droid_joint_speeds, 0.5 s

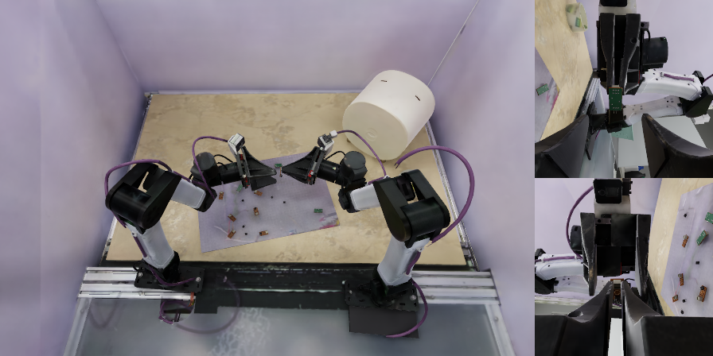R joints 21 105 36 70 -50 83, 309 -20 169, 32 95 1, 12 -3 -99, 7. L joints -22 102 30 74 49 -85, 285 24 167, 32 -95 1, -9 -2 100, 53. Camera -139 -23 915, 48 7 -87, 8 -100 -3

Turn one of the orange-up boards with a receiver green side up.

[0.00, 0.00, 0.00, 0.03, 0.00, 0.01, 1.00, -0.05, 0.01, 0.02, -0.01, -0.06, 0.01, 0.38]
